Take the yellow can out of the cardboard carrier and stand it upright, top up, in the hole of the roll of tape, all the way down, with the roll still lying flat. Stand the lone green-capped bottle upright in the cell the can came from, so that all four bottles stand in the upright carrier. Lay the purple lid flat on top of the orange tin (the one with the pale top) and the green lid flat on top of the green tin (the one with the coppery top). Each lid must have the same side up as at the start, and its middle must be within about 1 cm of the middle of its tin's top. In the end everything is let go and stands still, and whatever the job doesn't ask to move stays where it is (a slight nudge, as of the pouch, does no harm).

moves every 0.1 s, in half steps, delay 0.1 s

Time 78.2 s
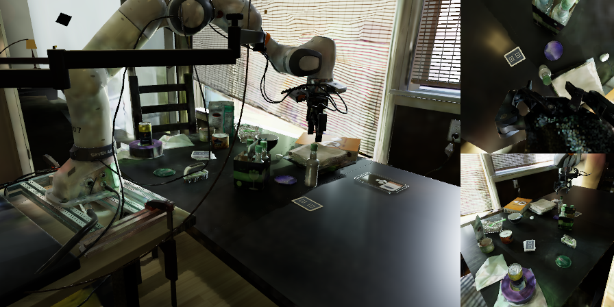C519 R575586547500600500492500600088e466483514

hold
hold
hold
hold
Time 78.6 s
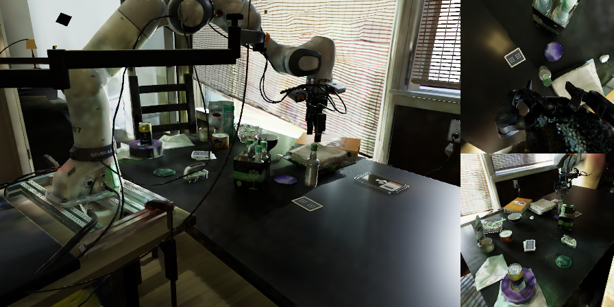C519 R574586546499600500492500600088e466482514

R504500500
R504500500
R510518502502500499470
R515534503502500499470
R515550503502500499472
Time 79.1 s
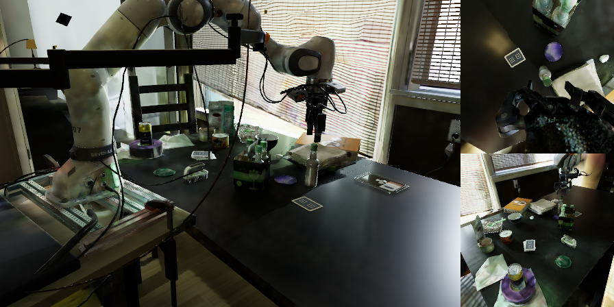C519 R574586546499600500492500600080e466483514

R516562505501500497481
R512560505501500497490
R509552504
R506534503
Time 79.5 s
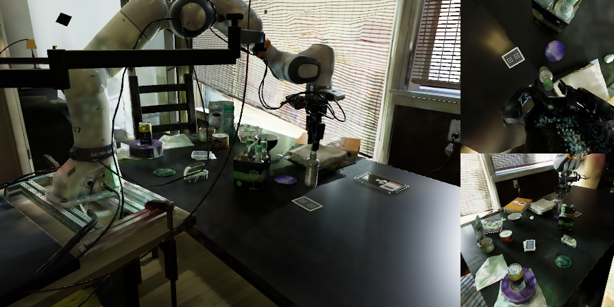C519 R575593546500600500493500600057e467485514

R509520504
R509512504
R509508504
R509508504
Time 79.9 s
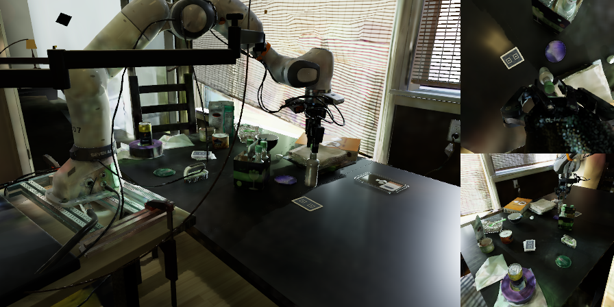C519 R574595546500600500492500600057e467486514

R509508504
R508510503
R508508503
R508506503
R508502503
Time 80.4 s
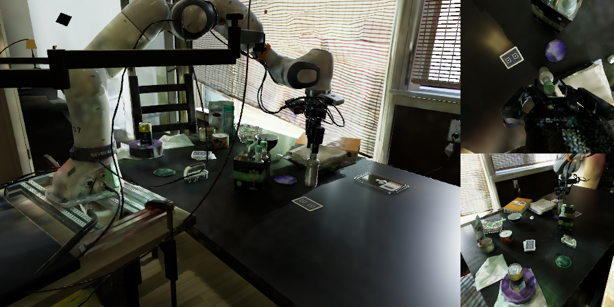C519 R575596546500600500492500600057e468486514

R508500503
R505498502
hold
hold
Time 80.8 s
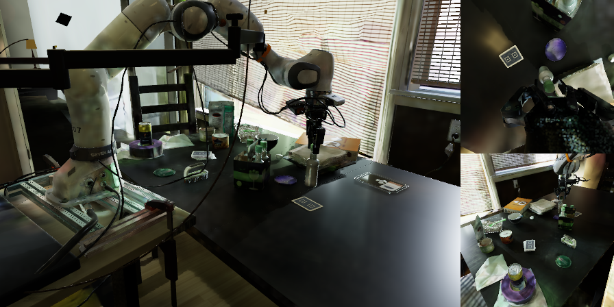C519 R576596547501600500492500600057e468487515

hold
hold
hold
R497500499499500503460
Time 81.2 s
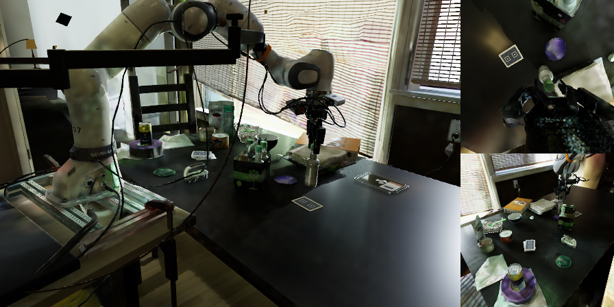C519 R576596547501600500492500600057e468487515

R497500499499500503460
R497500499499500503460
R497500499498500501460
R499500498500500500464
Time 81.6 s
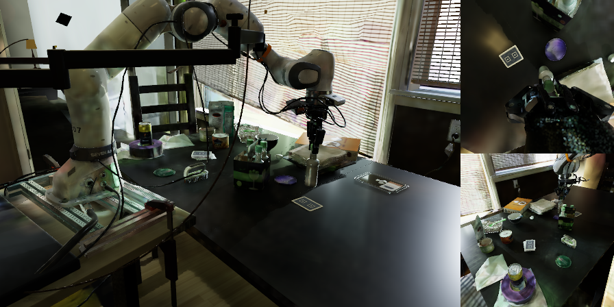C519 R576596547500600500492500600031e468487515

R500500500500500500473
R500500500500500500475
R500500500500500500475
R500500500500500500475
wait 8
R495482498
R492466497
R489434497
R486404496
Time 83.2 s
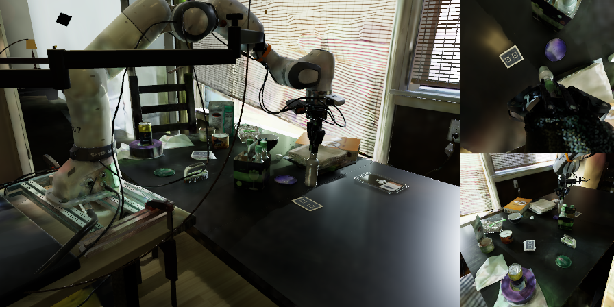C519 R576596547500600500492500600025e468487515

R469378496
R451368497500502500490
R420358495
R392354492500504500490
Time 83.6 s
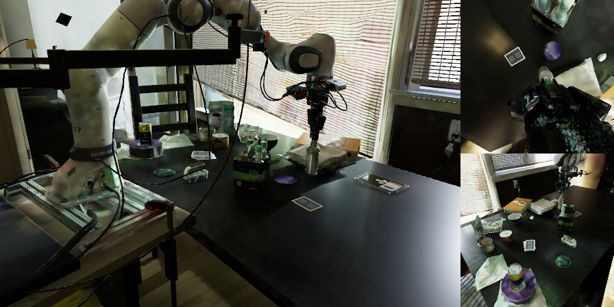C519 R575581547500600500492500600025e464480514

R375350489
R362348487500506500490
R360366483500506500490
R362386482500506500490
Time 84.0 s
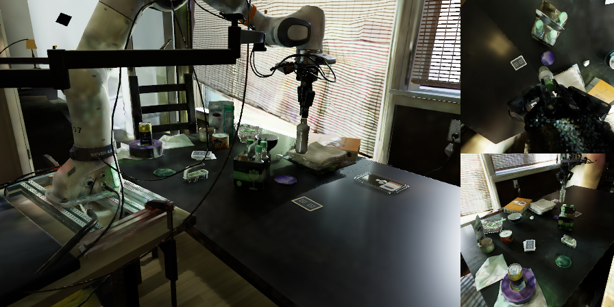C519 R563560548500600500493500600025e452465511

R344418483500506500490
R329442484500506500490
R310456483
R299460484501506497490
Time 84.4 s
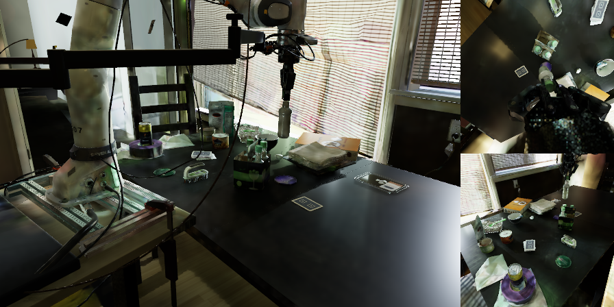C519 R545548547499600500495500600025e435453507

R308476484502506495490
R322490483501506493490
R357524485503504492490
R390550488503504492490
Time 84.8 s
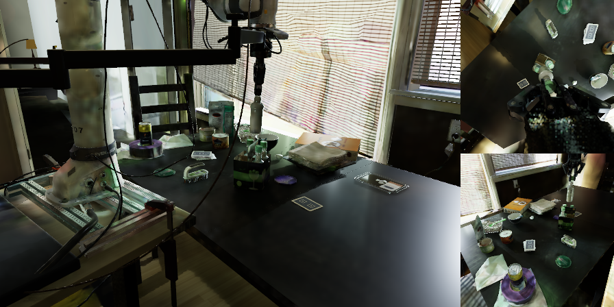C519 R520544547497600499497501600025e417445502

R429572490503504492490
R458582493503504492490
R485582497503504494490
R504578500503504494490
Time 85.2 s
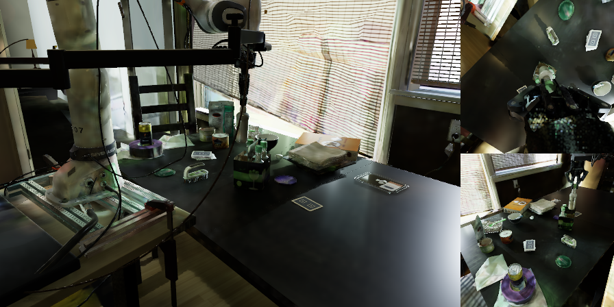C519 R510554545498600499498501600025e411444500

R507564501502504495490
R504550498502504495490
R501528497502502495490
R500512496502502495490
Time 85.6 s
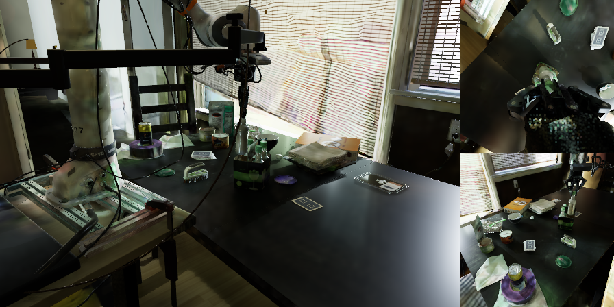C519 R510564545498600499499501600025e415444501

R500500496502502495490
R500496496502502495490
R500496496503502494490
R500496496503502494490
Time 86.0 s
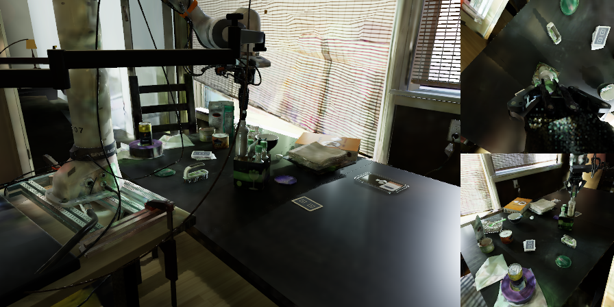C519 R510566546498600499499501600025e416445502

R497496495502502495490
R493496495
R494494497
R495494498
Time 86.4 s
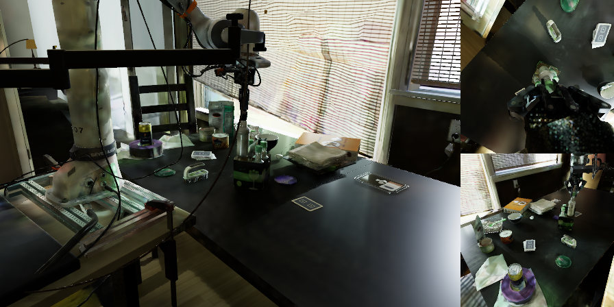C519 R511566545499600500500500600025e415444501

R497496499
hold
hold
hold
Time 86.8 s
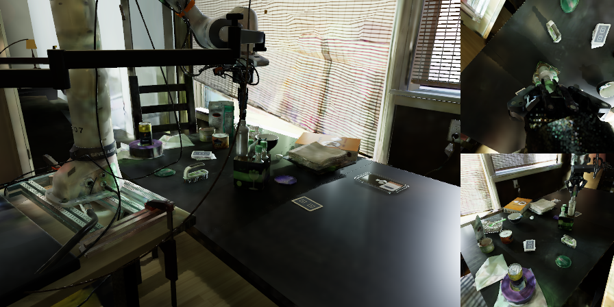C519 R510565545500600500500500600025e413444501

hold
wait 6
R504510500
R506518499
R506526499
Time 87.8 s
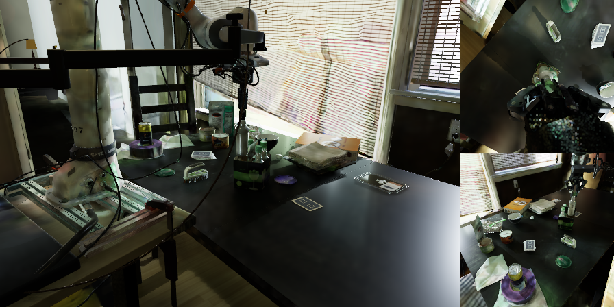C519 R510565545500600500500500600025e414444501

R506532499
R507538501
R508542503
R510560502
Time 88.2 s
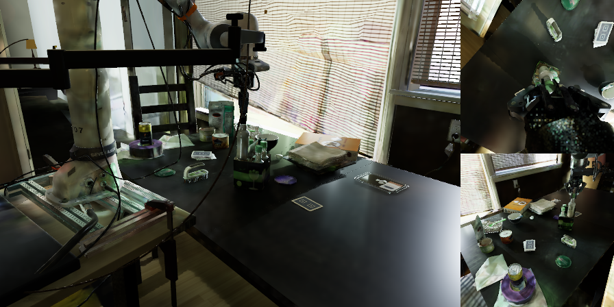C519 R511569545500600500500500600025e417445502

R510576502
R507594501
R506604499
R503600496
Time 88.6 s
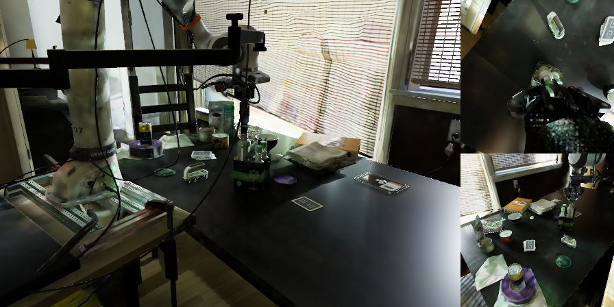C519 R512580546500600501500499600025e423447505

R503590496
R496568493
R493550490
R495526491
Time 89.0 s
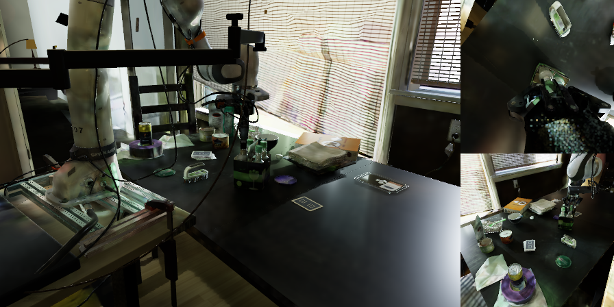C519 R511593546500600501500499600025e431451508

R497512490
R499502494
R501500493
R498500492
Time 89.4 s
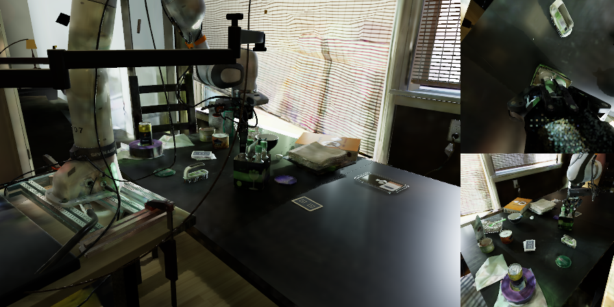C519 R511596546500600501500499600025e433451509

R498500492
R499500494
R499500494
R499500494
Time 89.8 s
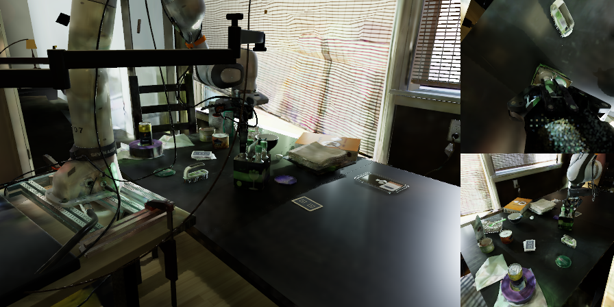C519 R511596545500600500500500600025e433451509

R499500494
R498498496
R496498497
R496498497
